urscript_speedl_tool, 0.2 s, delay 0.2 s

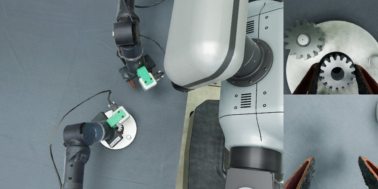R -3 915 345, 16 95 -27, -86 0 -51, 54. L -87 968 192, 33 90 26, 63 -1 -77, 42. Camera 991, 0 95 31, 100 0 0

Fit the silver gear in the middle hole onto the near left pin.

speedl(in_tool([0.000, 0.000, 0.000, 0.00, 0.00, 0.00]), a=5) # right
rq_move(101) # right
speedl(in_tool([0.025, 0.006, -0.055, 0.00, 0.00, 0.00]), a=5) # left
rq_move(170) # left
